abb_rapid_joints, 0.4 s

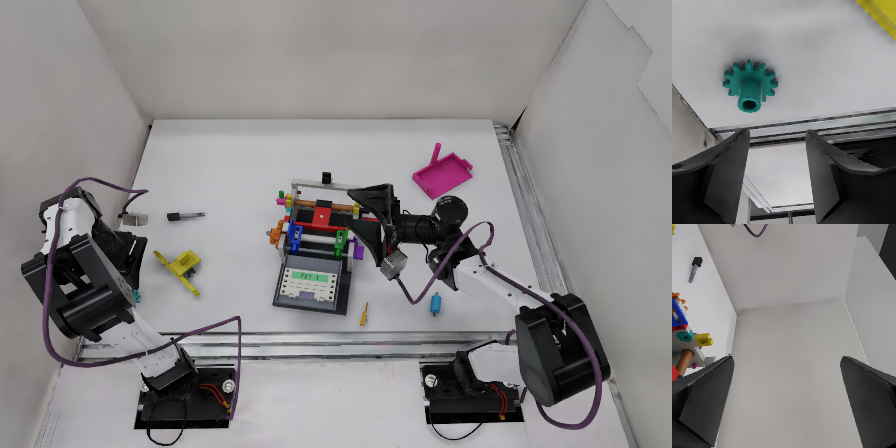R joints 20 73 34 45 -66 -79, 274 -51 276, 6 100 4, 8 -4 100, 86. L joints 32 98 73 -67 2 40, 214 465 84, -2 -6 -100, -12 -99 6, 47. Camera -170 -14 946, 53 -1 -85, -1 -100 0
T_ROB_R: MoveAbsJ [19.8,73.2,34.0,45.4,-66.1,-79.1], vmax, fine, tool0;
T_ROB_R: g_MoveTo 85.6;
T_ROB_L: MoveAbsJ [32.3,98.3,72.5,-67.0,1.9,39.8], vmax, fine, tool0;
T_ROB_L: g_MoveTo 47.5;

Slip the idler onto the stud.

T_ROB_R: MoveAbsJ [19.8,73.2,34.0,45.6,-66.1,-78.8], vmax, fine, tool0;
T_ROB_R: g_MoveTo 86.8;
T_ROB_L: MoveAbsJ [33.9,95.4,68.1,-61.4,-0.8,45.8], vmax, fine, tool0;
T_ROB_L: g_MoveTo 47.7;
